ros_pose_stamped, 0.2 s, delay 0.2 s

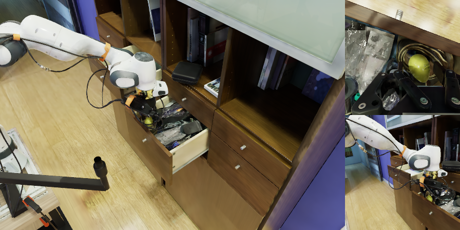R 577 -313 186, 2 0 -100, -29 96 0, 61. Camera 102 -1038 1056, 47 55 -69, 76 -64 0
pose: {position: {x: 0.5766, y: -0.3132, z: 0.1858}, orientation: {x: -0.146, y: 0.989, z: 0.001, w: 0.008}}
gripper: {position: 0.0608}

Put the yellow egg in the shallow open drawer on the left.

pose: {position: {x: 0.5748, y: -0.3122, z: 0.1842}, orientation: {x: -0.150, y: 0.989, z: -0.002, w: 0.016}}
gripper: {position: 0.0013}
